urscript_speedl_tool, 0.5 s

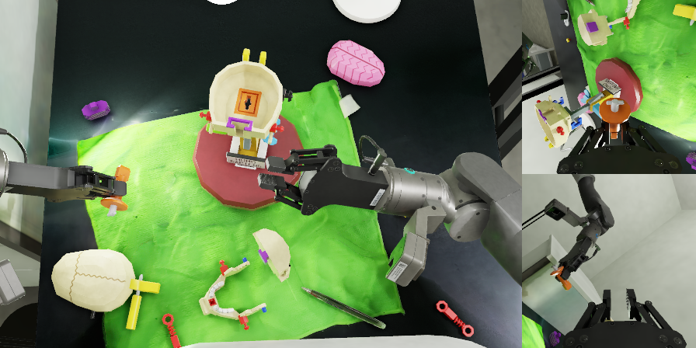R 12 641 206, -93 -36 4, 34 -81 49, 19. L -179 712 207, 74 67 8, -67 74 3, 12. Camera 891, 0 95 31, 100 0 0

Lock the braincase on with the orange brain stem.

speedl(in_tool([-0.004, 0.010, 0.021, 0.17, 0.16, -0.25]), a=5) # right
rq_move(186) # right
speedl(in_tool([0.001, -0.051, -0.002, 0.22, 0.08, 0.11]), a=5) # left
rq_move(255) # left
